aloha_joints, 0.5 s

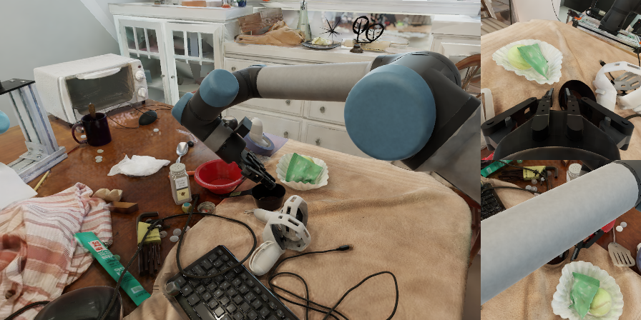R joints -191 -22 34 -55 -110 146, 675 -79 49, -73 -21 -65, -43 88 20, 22. Camera 381 527 518, 45 -73 -52, -85 -52 -1
[-3.331, -0.392, 0.591, -0.956, -1.921, 2.553, 0.26]

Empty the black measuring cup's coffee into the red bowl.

[-3.326, -0.387, 0.592, -0.960, -1.922, 2.553, 0.26]
